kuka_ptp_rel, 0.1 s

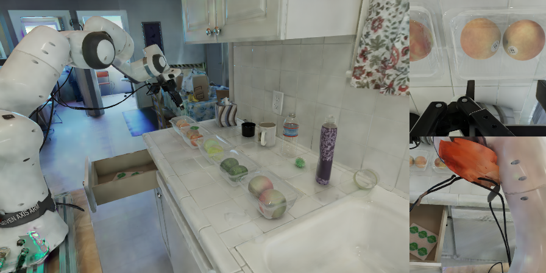R joints 31 44 8 -72 -27 128 59, 683 443 155, 36 -6 -93, 13 99 -1, 67. Camera 166 -698 489, 46 80 -38, 85 -52 -6

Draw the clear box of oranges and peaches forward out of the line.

PTP_REL {A1 -0.07, A2 -0.03, A3 0.12, A4 -0.07, A5 -0.08, A6 0.05, A7 -0.15}
GRIP(67.6)
